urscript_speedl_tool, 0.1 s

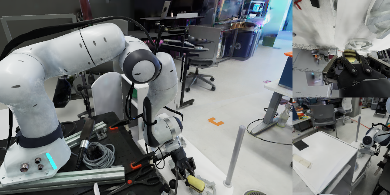R 213 769 594, 42 69 -59, 75 9 65, 46. Camera 836, 0 47 88, 100 0 0

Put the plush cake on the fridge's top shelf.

speedl(in_tool([-0.082, 0.006, -0.214, -0.23, 0.11, -0.23]), a=5)
rq_move(235)
